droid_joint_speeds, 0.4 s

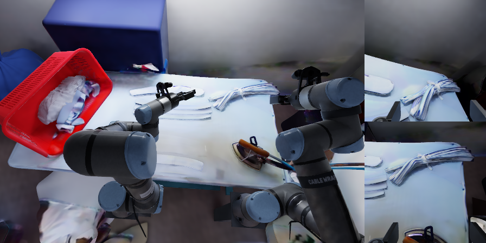R joints -71 -54 -112 -76 82 15, 377 -359 417, 48 2 -88, 4 -100 0, 88. L joints -89 -98 -138 28 51 -25, 516 21 254, 70 -61 -37, -29 -71 64, 87. Camera -90 32 1072, 47 1 -88, 6 -100 2

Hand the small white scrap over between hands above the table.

[0.00, 0.00, 0.00, 0.00, 0.00, 0.00, 0.00, -0.09, -0.09, -0.05, 0.23, -0.04, -0.14, 0.01]
